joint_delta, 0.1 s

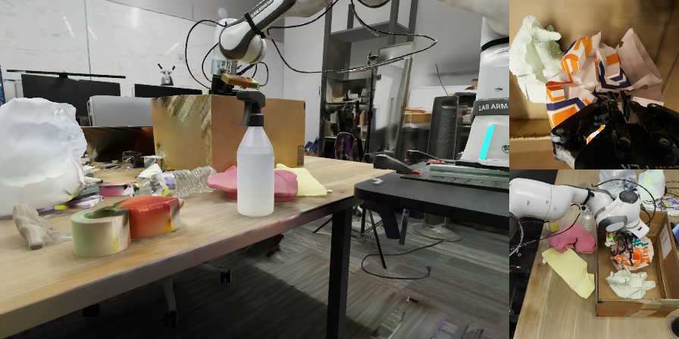R joints 20 53 0 -70 -2 132 17, 751 279 166, 15 7 -99, -7 100 6, 8. Camera -143 883 199, 74 -65 -18, -66 -75 0

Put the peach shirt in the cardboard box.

R508547493511490543505492
